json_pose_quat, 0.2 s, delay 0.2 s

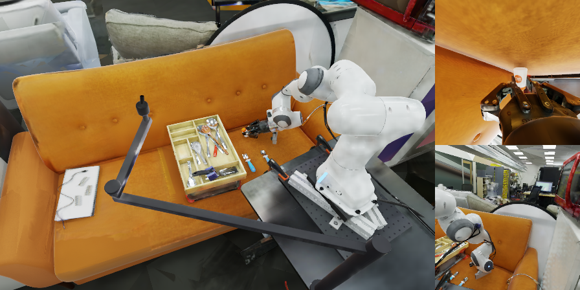R 616 -29 27, 58 61 -54, -73 69 0, 30. Camera -259 655 1265, 55 -31 -78, -49 -87 0
{"arm": {"position": [0.616, -0.029, 0.027], "rotation": [0.442, -0.347, 0.805, 0.189], "gripper": 0.030}}

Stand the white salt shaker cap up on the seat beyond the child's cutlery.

{"arm": {"position": [0.615, -0.029, 0.027], "rotation": [0.440, -0.348, 0.806, 0.189], "gripper": 0.005}}
